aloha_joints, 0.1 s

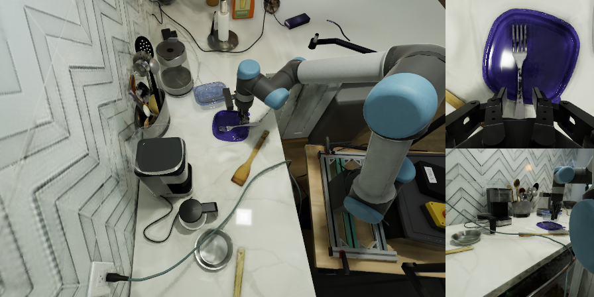R joints -219 -68 107 -129 -90 -54, 520 -254 81, 1 0 -100, 25 -97 0, 36. Camera 567 362 962, 2 -46 -89, -100 -7 1
[-3.830, -1.195, 1.871, -2.251, -1.568, -0.946, 0.42]

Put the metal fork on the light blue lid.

[-3.830, -1.183, 1.877, -2.266, -1.568, -0.945, 0.43]
